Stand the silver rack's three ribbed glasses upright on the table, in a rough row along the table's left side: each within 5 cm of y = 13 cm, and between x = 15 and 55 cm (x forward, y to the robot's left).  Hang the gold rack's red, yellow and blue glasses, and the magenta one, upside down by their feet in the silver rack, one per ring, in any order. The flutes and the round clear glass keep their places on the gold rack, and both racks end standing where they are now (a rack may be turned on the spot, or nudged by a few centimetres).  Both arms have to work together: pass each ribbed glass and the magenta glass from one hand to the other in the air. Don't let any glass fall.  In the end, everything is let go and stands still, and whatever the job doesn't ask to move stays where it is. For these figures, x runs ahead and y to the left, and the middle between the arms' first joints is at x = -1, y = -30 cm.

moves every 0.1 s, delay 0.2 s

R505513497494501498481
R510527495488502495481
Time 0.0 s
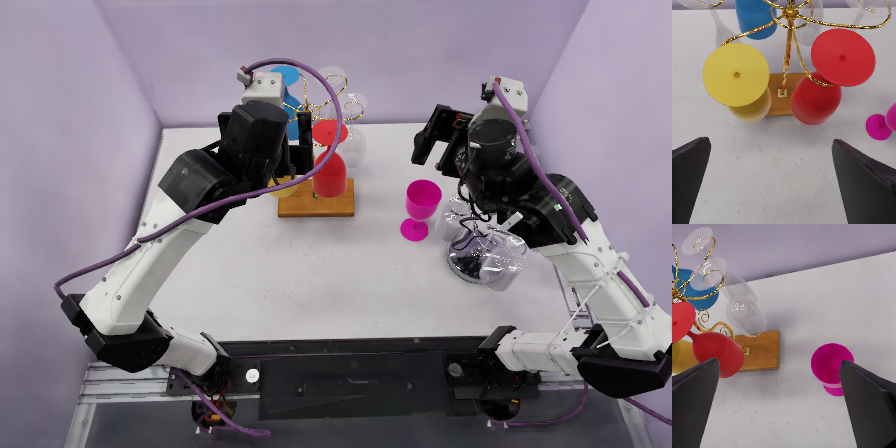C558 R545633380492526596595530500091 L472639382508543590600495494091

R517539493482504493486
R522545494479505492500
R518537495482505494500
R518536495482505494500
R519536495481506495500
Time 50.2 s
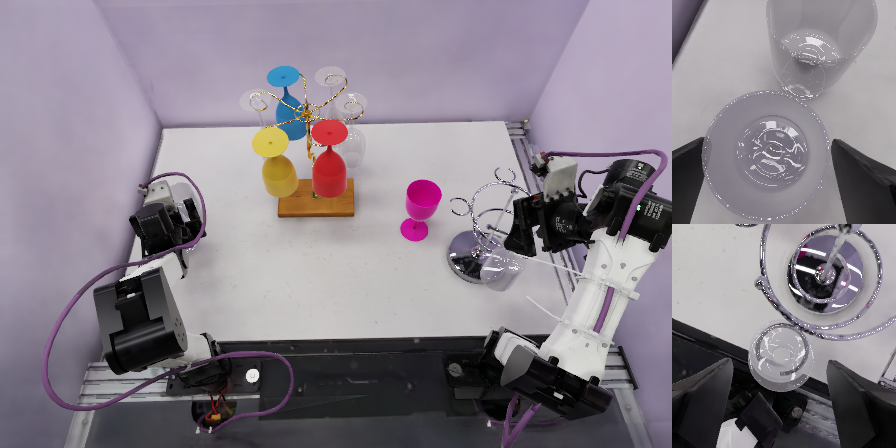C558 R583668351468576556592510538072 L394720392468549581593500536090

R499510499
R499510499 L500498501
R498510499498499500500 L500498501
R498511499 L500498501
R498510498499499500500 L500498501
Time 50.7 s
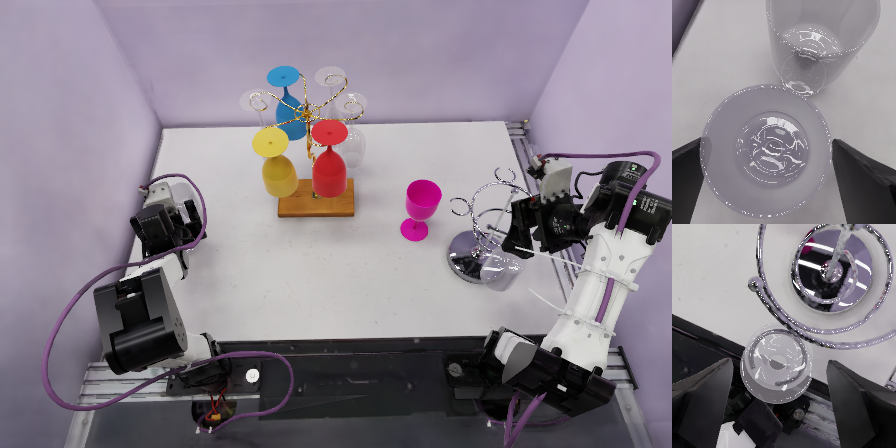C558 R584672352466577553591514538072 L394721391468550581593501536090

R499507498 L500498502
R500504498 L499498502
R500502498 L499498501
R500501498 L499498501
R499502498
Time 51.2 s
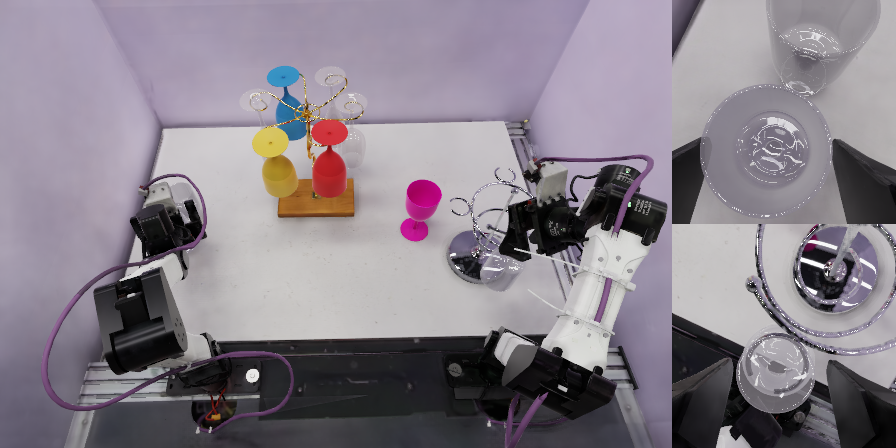C558 R583675352465578552591515539072 L394721391468550581593501536090

R499502498
R499502498
R500501498
hold
hold
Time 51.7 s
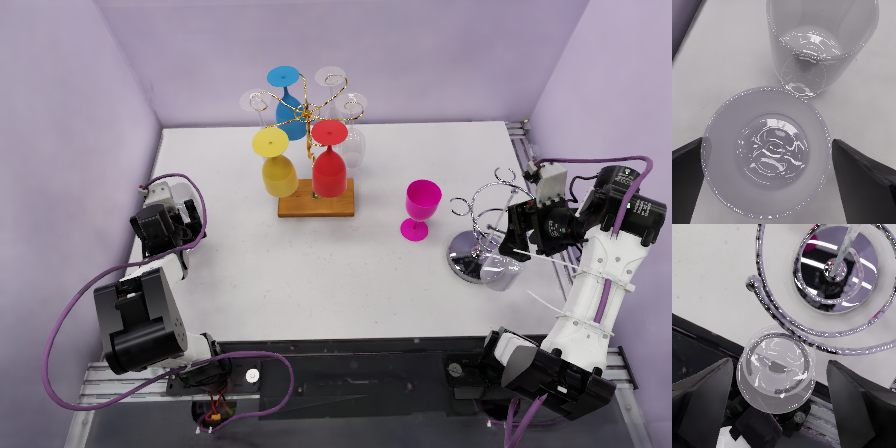C558 R583675351465578552591515539072 L394721392468549581593501536090

hold
R500500499499500500460 L502492494498500499500
R500501499499500500460 L504485488497500498500
R500501499499500500460 L507479482496501498500
R501500499499500500460 L508474481497501499500
R504496499497504497460 L508471481498499498500
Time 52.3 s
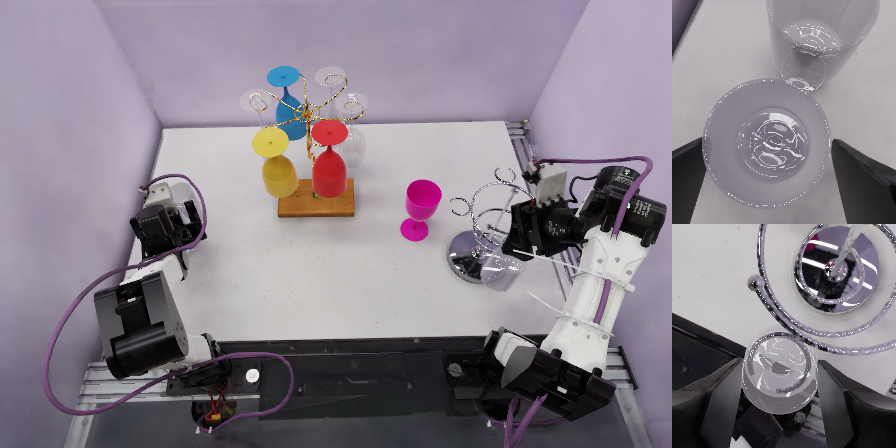C558 R583675351465578552591515539056 L395720390469551580593501536090

R508492499494508494460 L508471481499498497500
R503489496494507493490 L513467484503497496500
R497485493495505495490 L516462488507496494500
R494485490498504497490 L525461493511495490500
R493486487501504498490 L532461498514495487500
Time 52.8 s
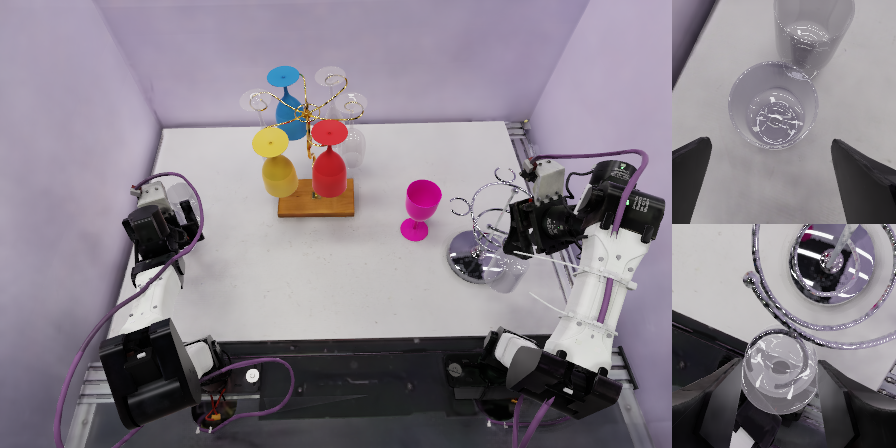C558 R583674351470582548592512538056 L398708383467548582593499538090

R496488490502504498490 L524472500511496488500
R499490489502506498490 L527477501511496486500
R501492490501508499490 L530480502512497484500
R503493493502507499490 L529482501511498486500
R500496491500508499490 L535482501512499484500
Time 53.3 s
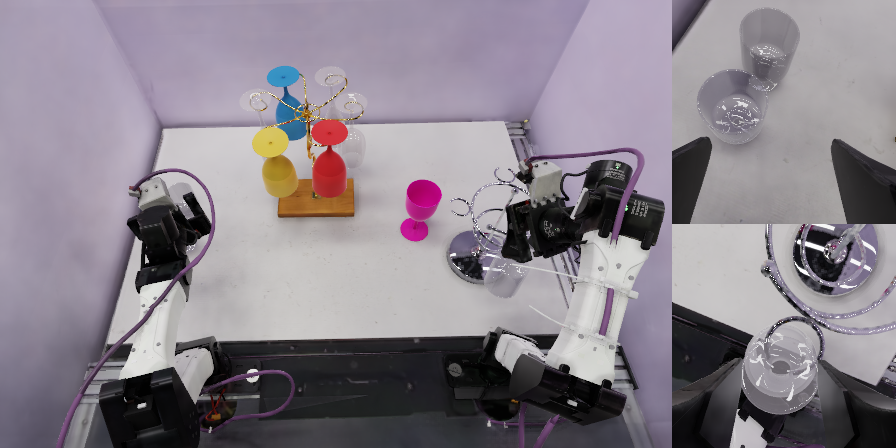C558 R582672348472583549593510536056 L408698383470539587591484538090

R498499487499509499490 L535485500512498482500
R497500488498509499490 L529492500510498484500
R491499486499510502490 L532491500511499483500
R487497486500511505490 L532487501513498481500
R489497490500510505490 L525488501511498484500
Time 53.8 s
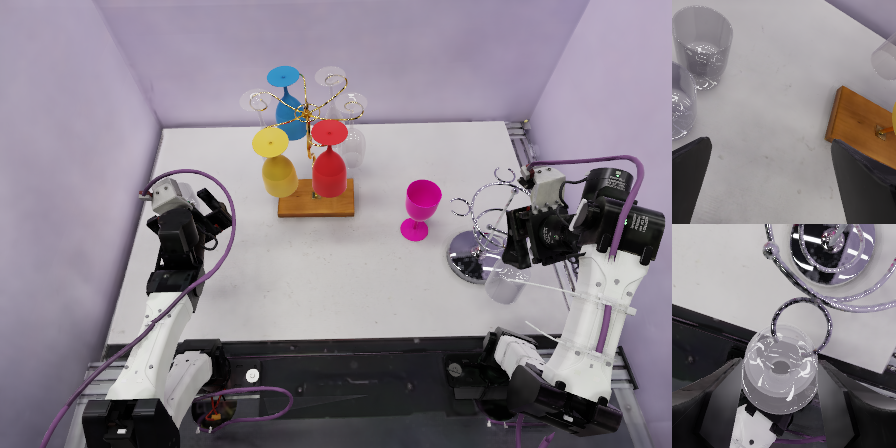C558 R581672344477583550595509530056 L422692384479531593588464532090

R481493491501508509490 L530485500512499482500
R474489493501507513490 L530484500513499480500
R478491496501506512490 L524487499510499484500
R475486503502506515490 L529485498511500482500
R473481510504505518490 L529483498512499479500
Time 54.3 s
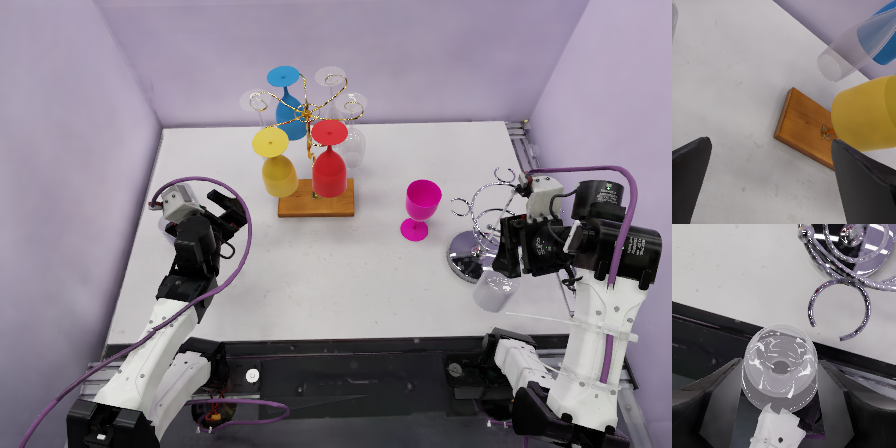C558 R575671339474581553596515524056 L435689384486522597580445524090

R466477521505504523490 L535482495513500477500
R463472532507504526490 L538481494513502475500
R470474532507504522490 L524482496510500480500
R469475537506504523490 L520482496510499480500
R469475540505504524490 L522482494509500480500
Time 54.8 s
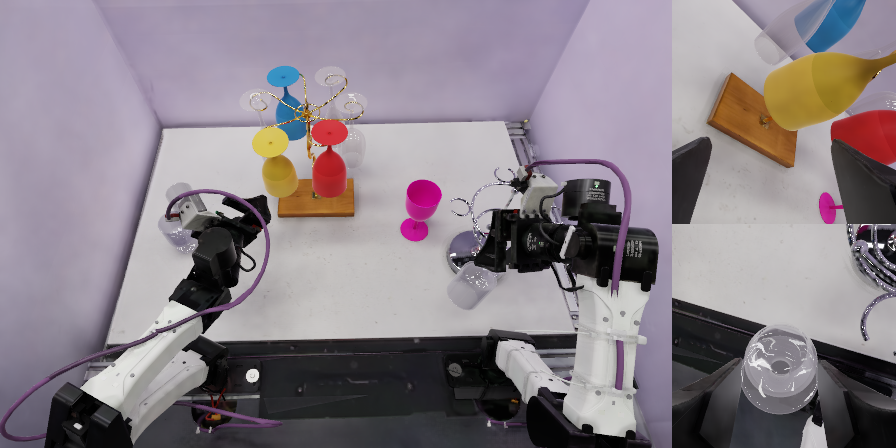C558 R564667342459574554591535521056 L451684382496510599565425510090

R470477537505503523490 L523486493508501482500
R468476541504502524490 L525487492507502481500
R467474542504502525490 L523487492506502480500
R468474539504501523490 L522489493505502482500
R467473540504500524490 L523488491505502481500
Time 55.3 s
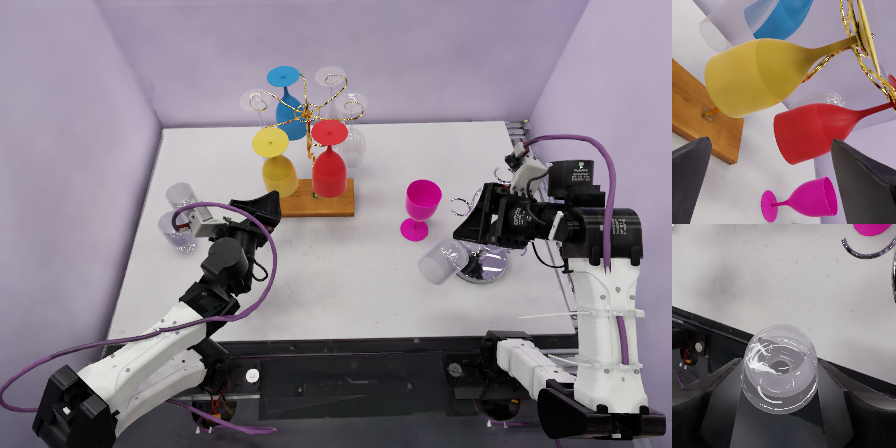C558 R555663353446564555582554516056 L460678379501500600548412499090

R466471541504500525490 L524488490505502480500
R469472537504500524490 L522489490504502482500
R467469537504499525490 L523488488504503481500
R466468538504499526490 L523486487504504479500
R470470532504498522490 L520488488503503482500
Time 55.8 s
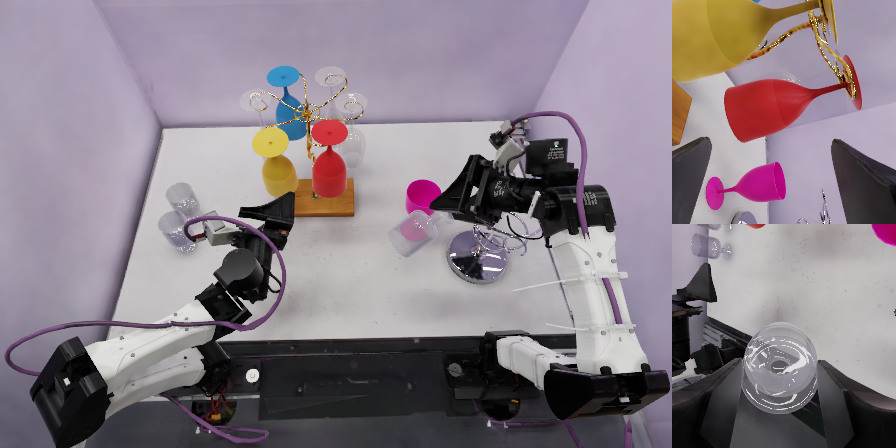C558 R546661364435555553570571512056 L470674376505494600531405492090

R469473532503498522490 L523490486503505482500
R469473532502497523490 L527490484502505481500
R464476532501496524490 L533488480502507480500
R464479531500495523490 L534488479501508480500
R471478522502496519490 L522487485501505483500
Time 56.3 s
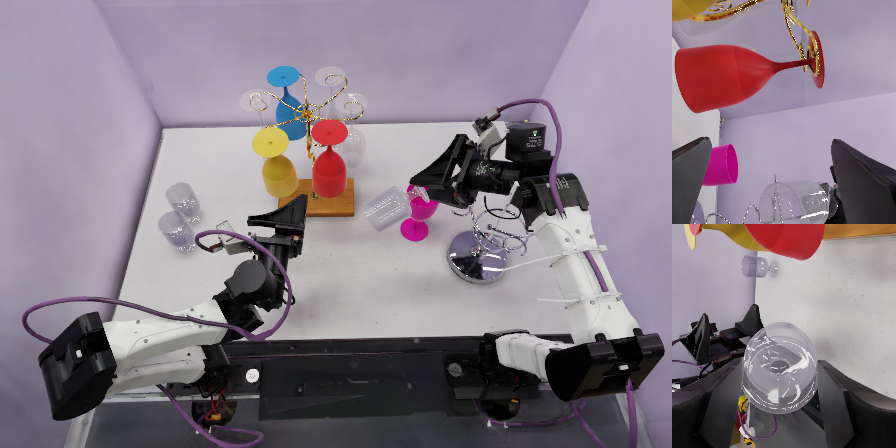C558 R536659376425542551553584508056 L480670371510488599509401487090

R473478516503496517490 L515483489501503484500
R475479511504496515490 L512480491502503485500
R475482509503495514490 L515483491501503487500
R478485508502495512490 L516485492501504489500
R484484506503497510490 L512486494501503492500
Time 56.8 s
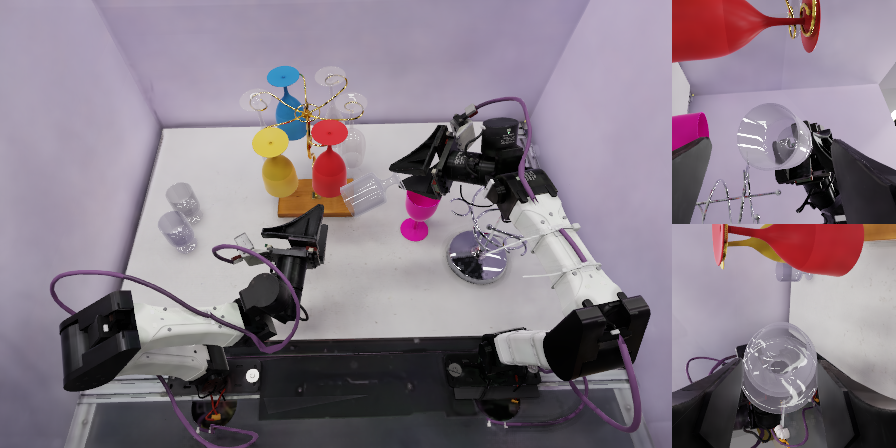C558 R526660383418532547538592504056 L489670365514485598493401486090

R486482504504497509490 L509487496501502493500
R487482502505497508490 L508488496500502494500
R486484503505497508490 L510489496500502495500
R486486503504497508490 L510490496500503495500
R486487503503497508490 L511491496500503496500
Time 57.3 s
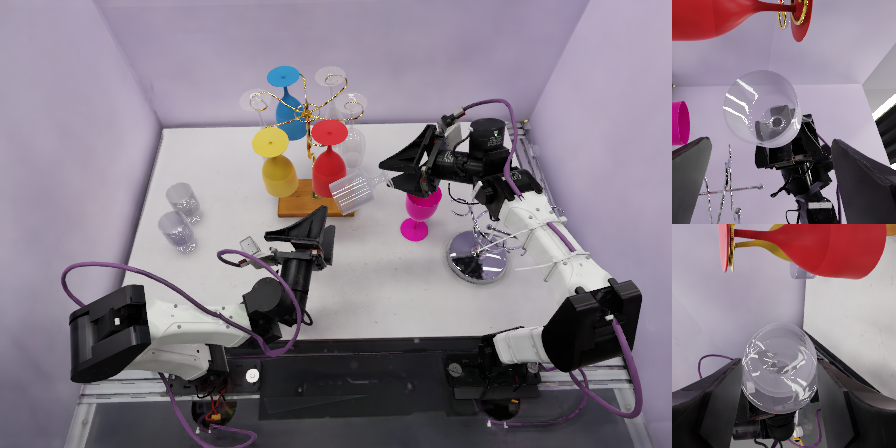C558 R521661385415528545532595502056 L491668363515483597485402486090

R488486503504497508490 L510492496500502496500
R491484502505498507490 L510492497500502497500
R494483501505498506490 L508493498
R495482500505498505490 L507493499
R495483500505498504490 L506493499
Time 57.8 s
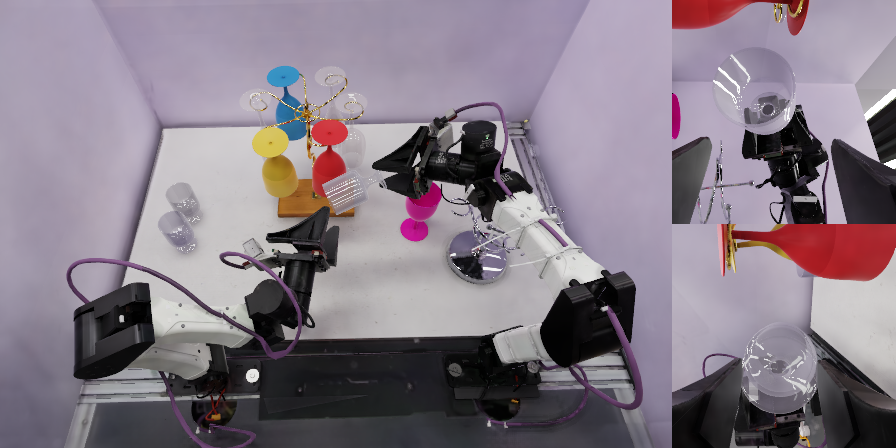C558 R518662385413526543529596500056 L493667362515483597481403486090

R495483500505498504490 L507494499
R496484500505498504490 L507496499
R497486501505499503490 L506500499
R499489501504500502490 L504503499
R499492501503500501490 L503504500
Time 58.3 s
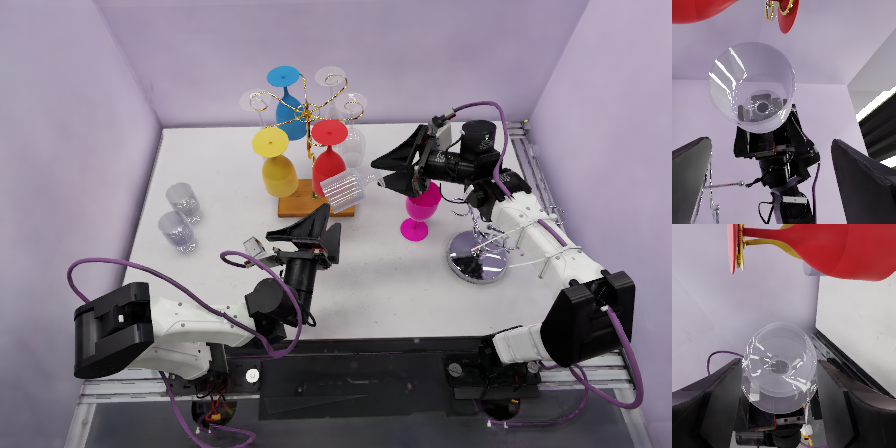C558 R517660385412523542526597502056 L493665362515482597478404485090

R500495501 L502502500
R500496501
R501497501
R501497501
hold
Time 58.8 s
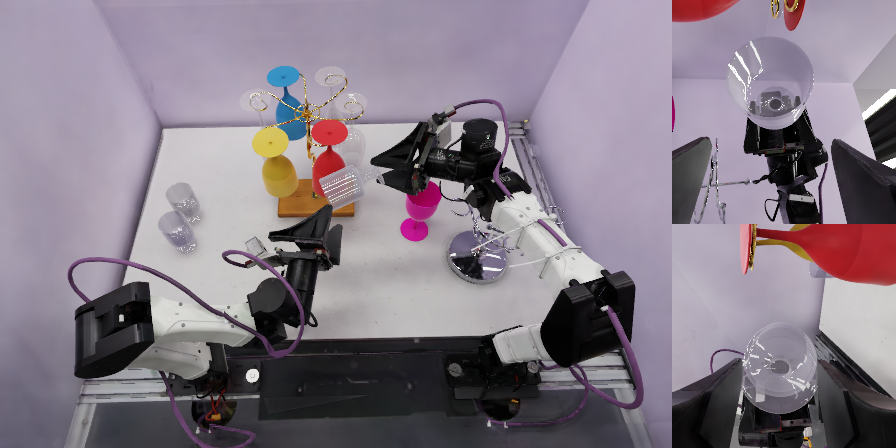C558 R517658385412520542524597505056 L494666362516483597480403486090

hold
hold
hold
hold
hold
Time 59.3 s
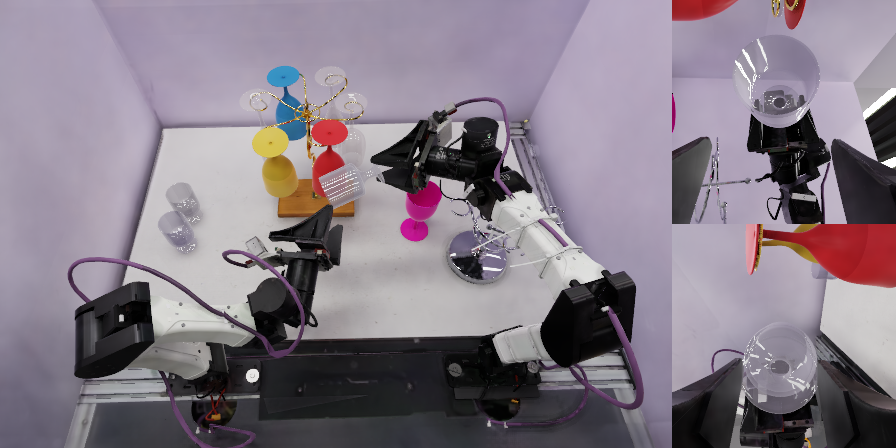C558 R517657385412520542524597506056 L494666362516483597481403486090

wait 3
L505497510
L511495520500501500500
L512493528
L510497531499500502500
L507502524
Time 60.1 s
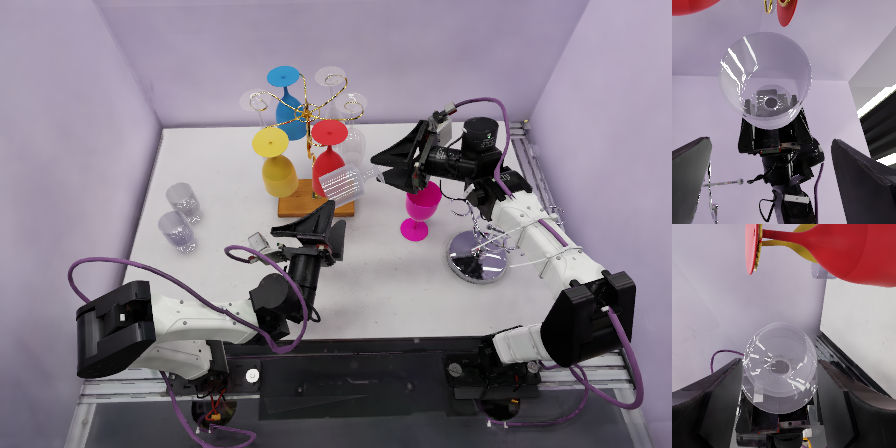C558 R517657385412520542524597505056 L496663365516481597478404485090

L507504520499500502500
L506505517
L504504517
L502503514
L500502512
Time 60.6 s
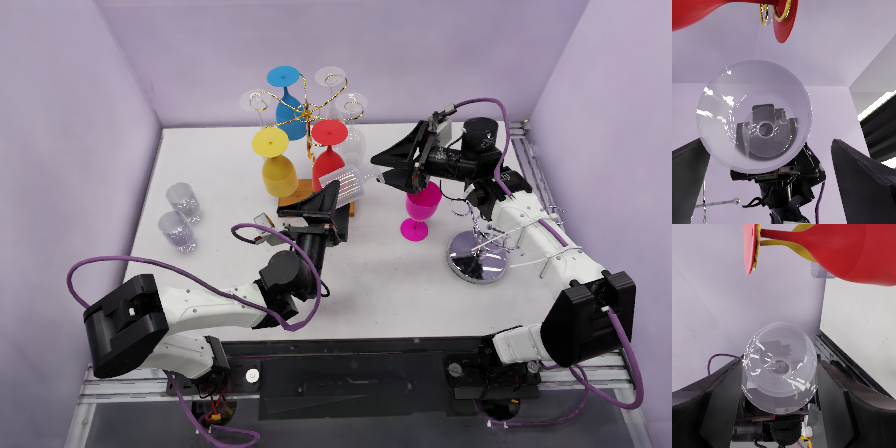C558 R517657385412520542524597505056 L498661373516481597479403485090

L501504512
L501504513
L501504514
L501504512
L500505509
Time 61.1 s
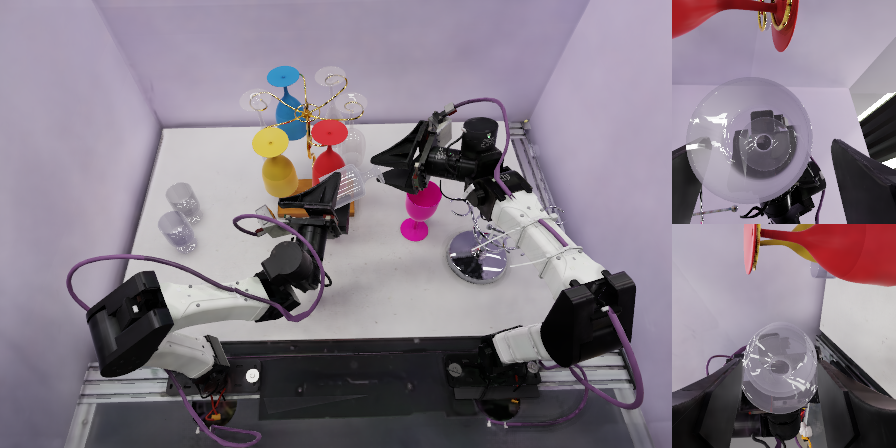C558 R517658385412520542525597505056 L498660377516481597478404485090

L500506506
L499506505
L499505505
L498505505
L498504504
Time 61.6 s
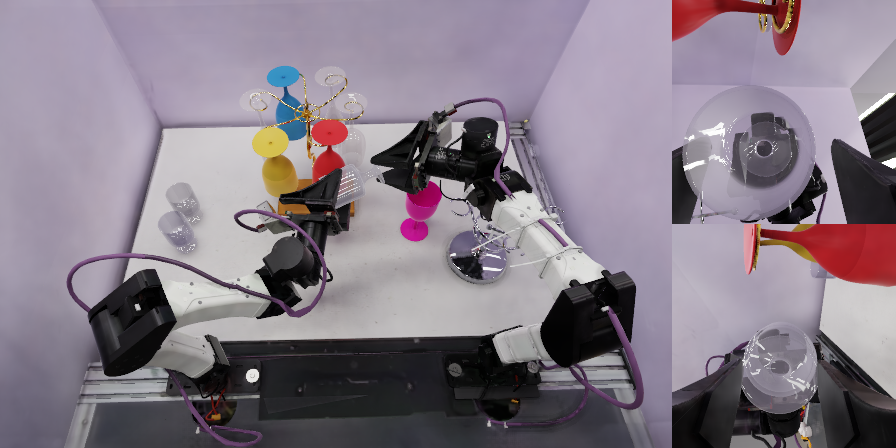C558 R517658385412520542525597505056 L499660378517481597479403485090

L499502502
hold
hold
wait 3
L500502501500499499460
L500504501500499499460
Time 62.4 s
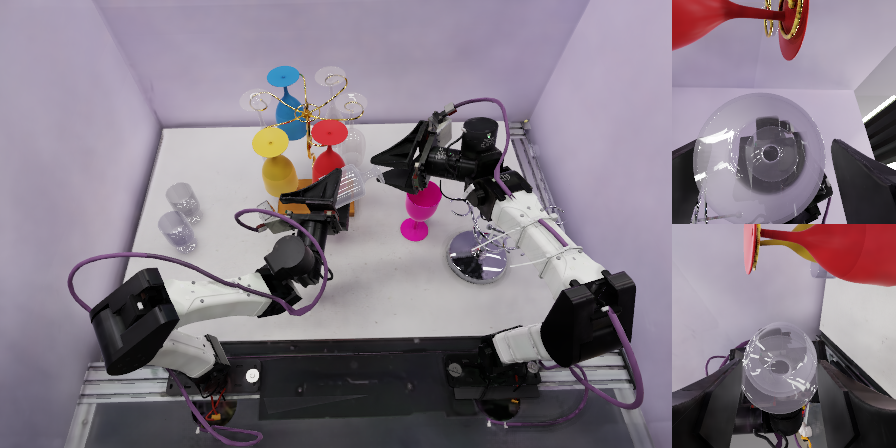C558 R517658385412520542525597505056 L499661379516482597480403486090

L500503501500499499460
L498500500500499499460
L498500499500499499460
L498500499500499499460
L498500499
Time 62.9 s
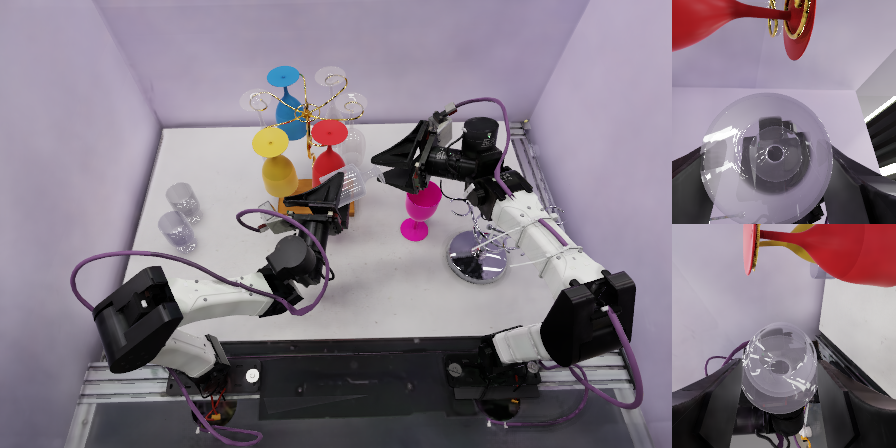C558 R517658385412520542525597505056 L499662380516483597480403486068

L498500499
L498500499
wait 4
L498500500
L498500500
L498500500
L498500500
L498500501
L498500500
hold
hold
L498500500
hold
hold
R500500500500500500532
R500500500500500500532
R500500500500500500530
R500502500 L504497499501503500490
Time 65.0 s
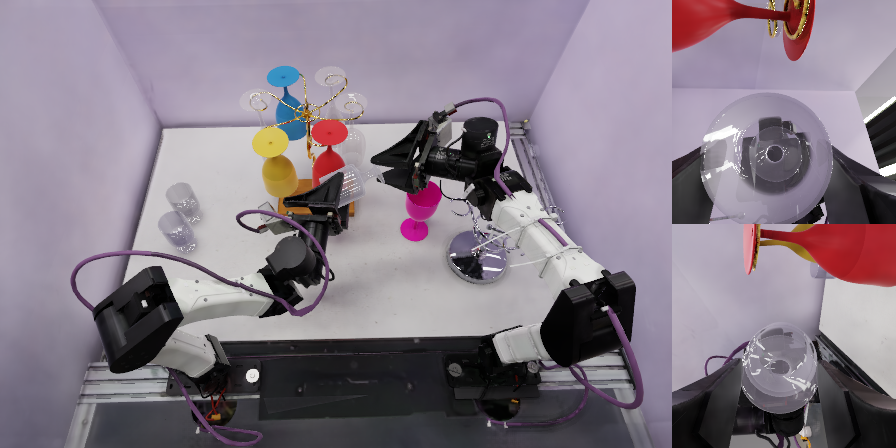C558 R517657385412520542524597506071 L498662380514483597480403486068

R500503499 L506496498501504500490
R500503499 L506496498501504500490
R500503499 L506496498501504500490
R507502500 L499504496500504503490
R513500501498499499500 L492511493499504506490
R515501504499501497500 L478520493497503513490
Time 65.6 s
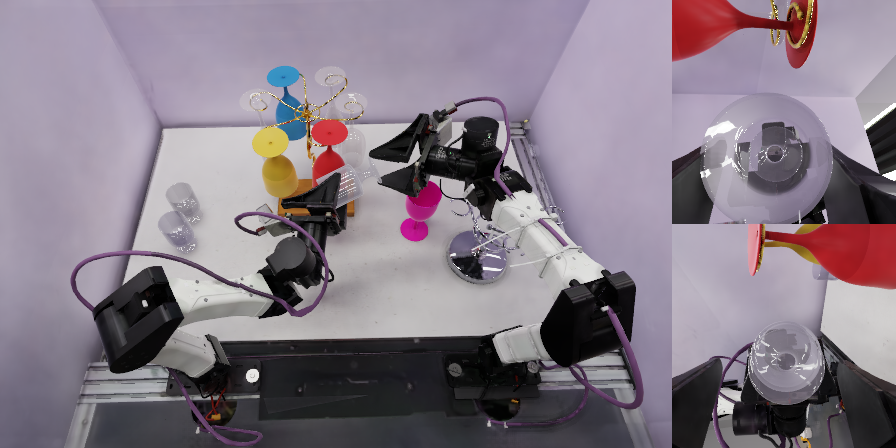C558 R517657386412519543524597506087 L498663380514483598480403486068

R515501507500502495500 L467525494496500518490
R510502505501502495500 L468521497497499518490
R506503507503504492500 L468525497496498521490
R504504510504507490500 L468531498495499525490
R503503510504507491500 L474530499495499523490
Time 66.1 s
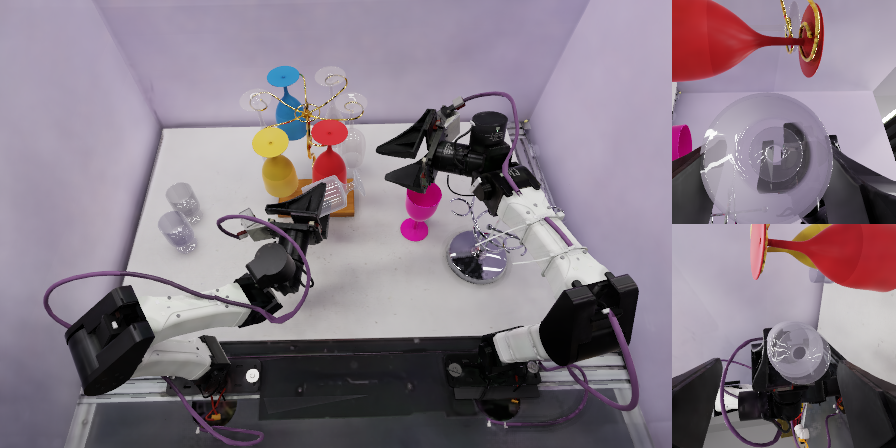C558 R520655387413521544526596507087 L489668377517487598490401489068

R497499510506508489500 L470530499494498524490
R490498508508508486500 L470531499494498525490
R490499506507507488500 L476530499494498522490
R488498506508508487500 L472531501494497523490
R487501508508509485500 L471533502493497525490
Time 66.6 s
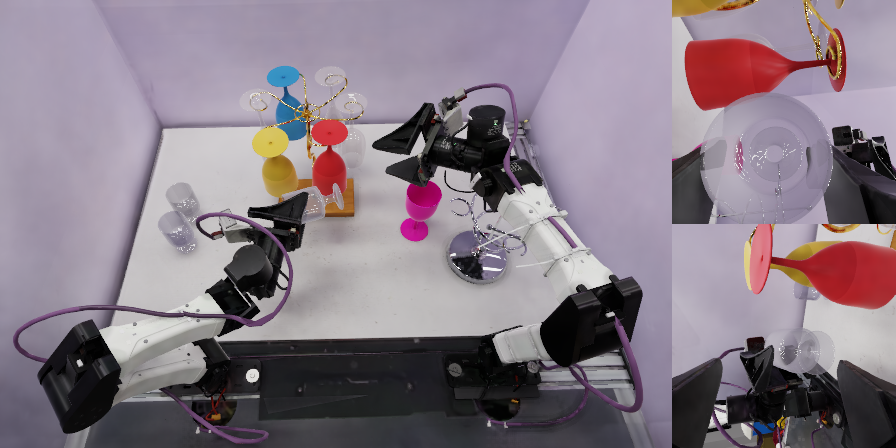C558 R519652389418525551536593513087 L477674376517495598511401493068

R482497506510510483500 L464537503492497528490
R479493505512509482500 L459537502491496529490
R481496506512511482500 L460536501490497529490
R483499508511512481500 L462538500489497529490
R484501508511512480500 L461539499488497530490
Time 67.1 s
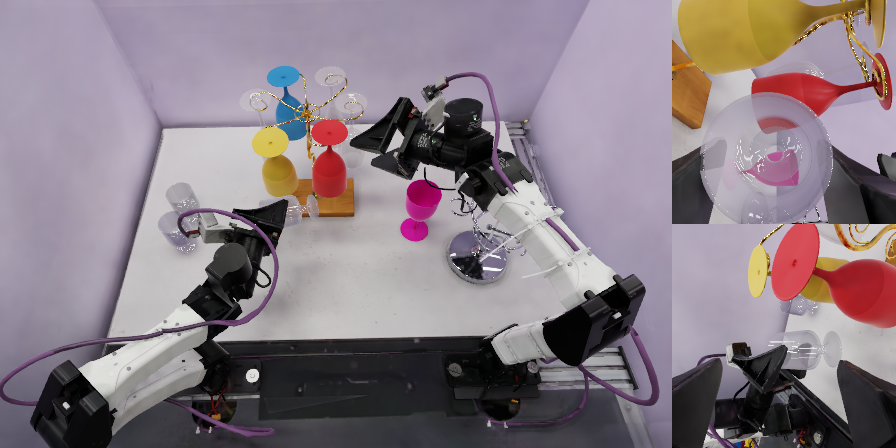C558 R509646387425528560550583524087 L463682377511506599537407501068

R485500508511513480500 L461539498488498530490
R486500508512513480500 L460537497487498529490
R486499508512513480500 L459534495487498528490
R485499508512513480500 L459532494487498528490
R484499508513513480500 L458529493487499528490
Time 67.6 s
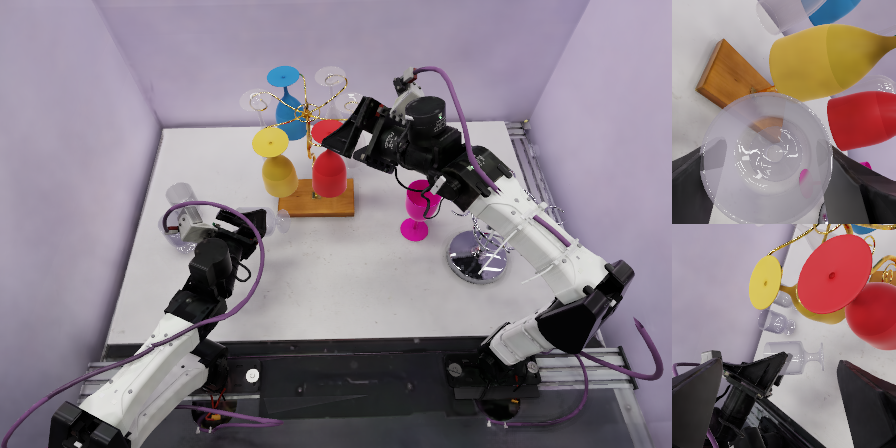C558 R499642386434530569564570531087 L449692378502519598560421514068

R484501509513513480500 L457526492487499528490
R485502509513513480500 L457523491487499527490
R485502512513514480500 L457520490487500527490
R485502512513514480500 L457516490488500526490
R484504513513514481500 L455513490488500526490
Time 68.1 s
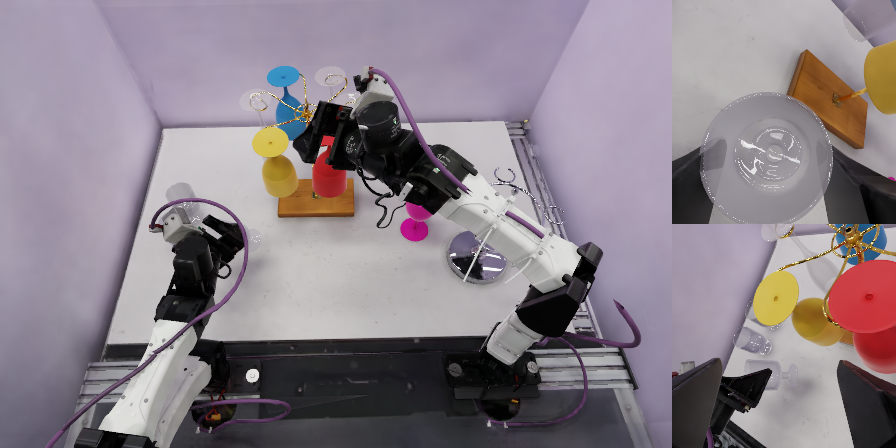C558 R488639385445528579578552536087 L432702375489533594578444529068

R484506513512513481500 L455510490488501526490
R493507511509511484500 L468505494491502521490
R493507512508511485500 L467503495491502520490
R492507511508511485500 L465500497492501521490
R493505510507509488500 L468497498494501517490
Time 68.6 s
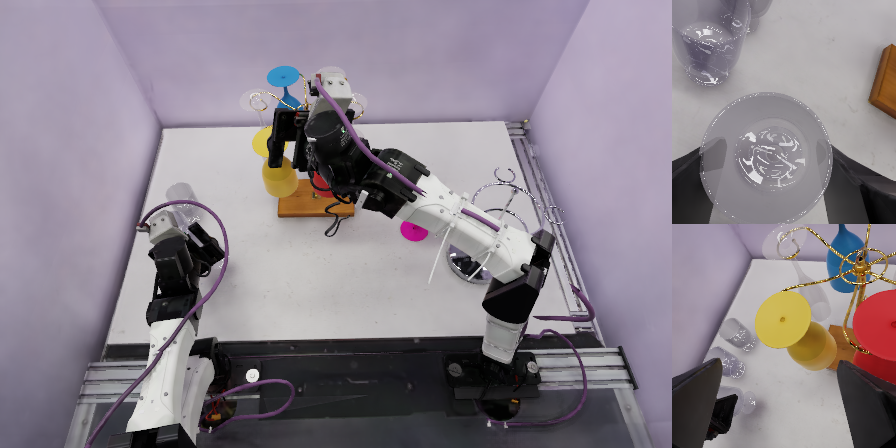C558 R478639388458524587589532534087 L416710371477544587588471538068

R489512510507509487500 L461495500495498518490
R490515512507509486500 L461492504497498517490
R491510512507509488500 L464488506499498516490
R489509512507509489500 L467492507499498514490
R491508512507509489500 L473494507499500512490
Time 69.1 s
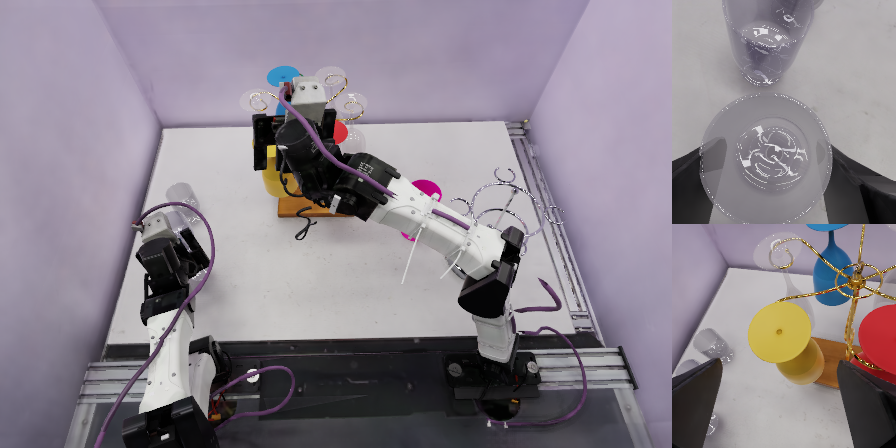C558 R472641390466522592593520530087 L404715368468550580589487543068

R493507512507509490500 L475496507499500510490
R496506510505507492500 L480494506500500509490
R497507509505507492500 L486497506501500507490
R497505509505507493500 L490497506502500507490
R497506508505507494500 L490498505502500506490
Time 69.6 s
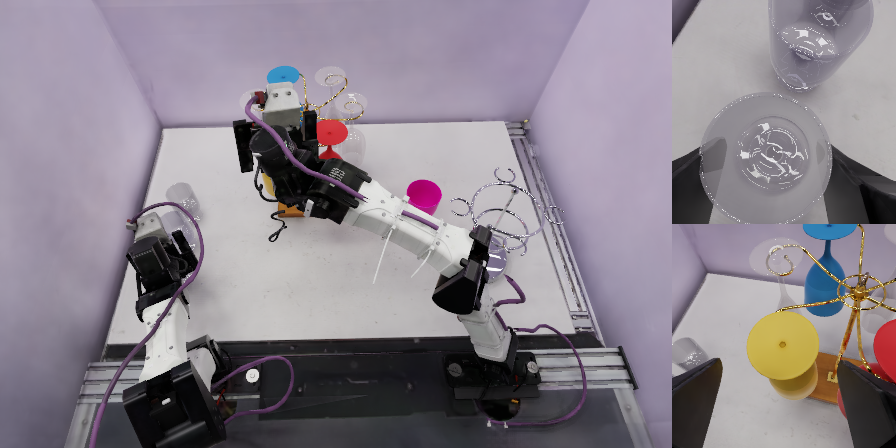C558 R468644394473519595596509525087 L397719368463553576589496546068

R497507507504506494500 L491502502501499505490
R498508506503505494500 L492506500500499504490
R498506505503505495500 L493507500500499504490
R499505505503505495500 L493507501501499504490
R499505504503505495500 L493505501501499504490
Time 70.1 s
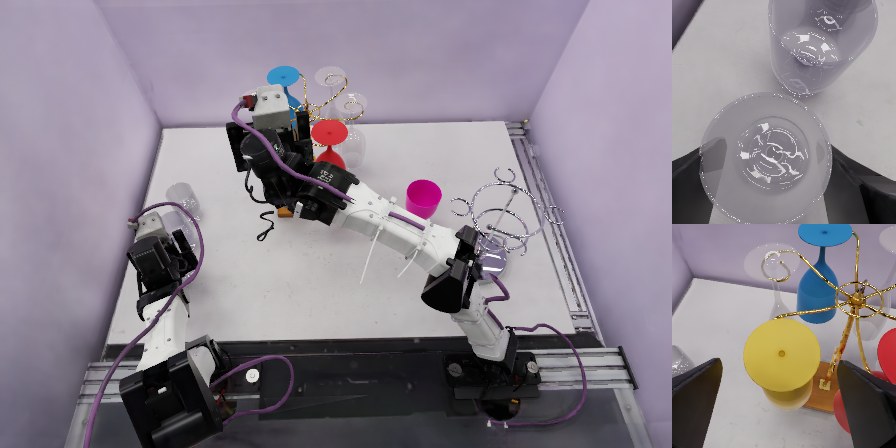C558 R466645396478516596598503522087 L396720369463552577589497545068

R500504503502504496500 L493504500501499504490
R500504502501504497500 L494504498499499504490
R501503501501503498500 L495504497498499503490
R502504501501503497500 L495504496498499503490
R502507500500503496500 L495504496498499503490
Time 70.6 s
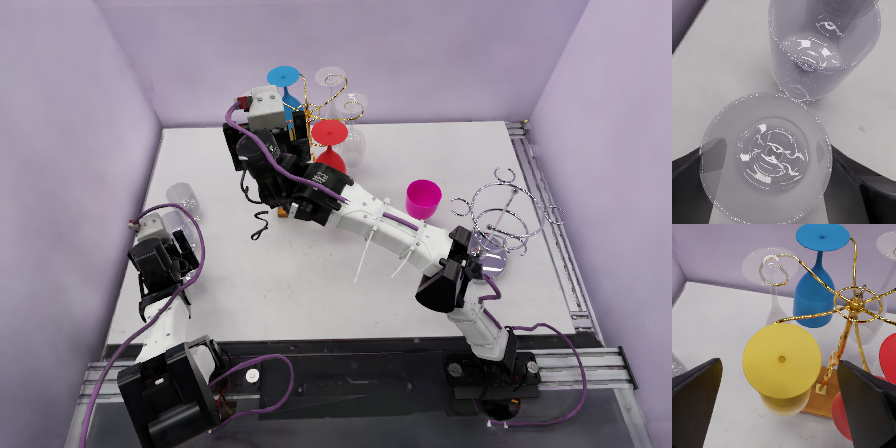C558 R465645397480514597598502520087 L396721371462549578589497545068

R501507500500502497500 L495504496498499503490
R500507500500502497500 L496504496498499502490
R499507501 L496504496
R499507501 L497504496
R498506501 L499504497
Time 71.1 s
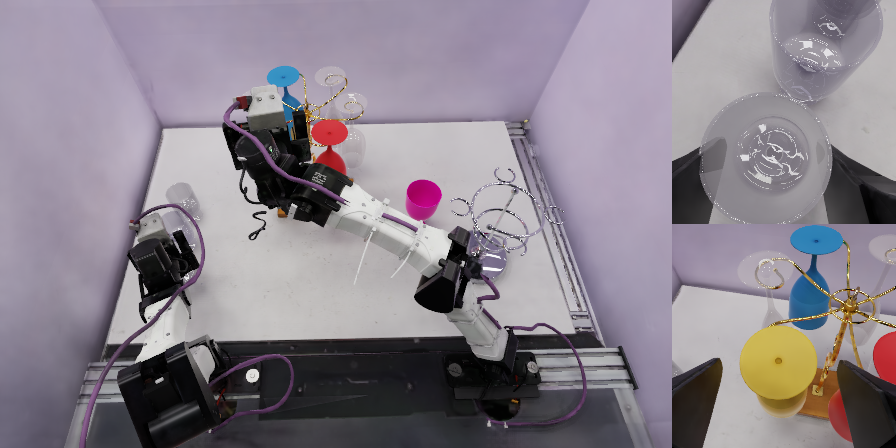C558 R466645397483513598599499517087 L395721371461549578590499545068

R499503500 L500504497
L501503498
L501503498
L501503498
L501503498
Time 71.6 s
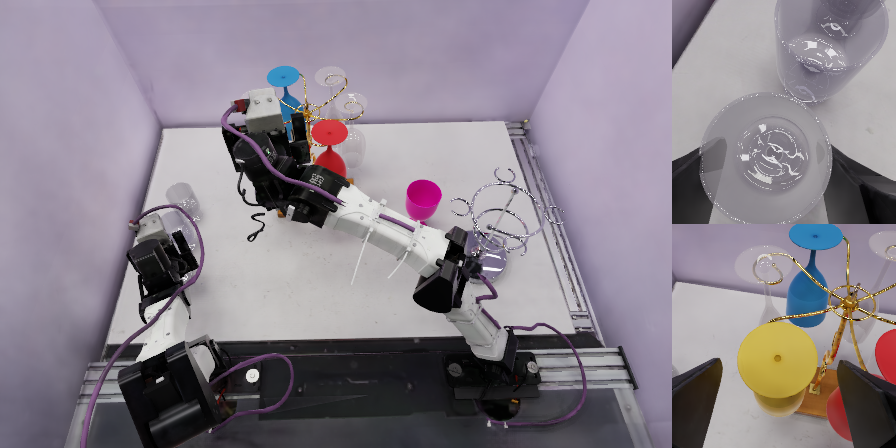C558 R465647397484514598599498517087 L394721370461549578589500545068

L501503498
L501503498
L501503498
L501503498
L501503498
L501503498
L501503498
L501503498
L501503498
L501503498
R498505507500499500500 L501503498499500500524
R495510513 L501503498499500500524
R495511514 L501503498499500500522
R495513515499499499500 L500496503
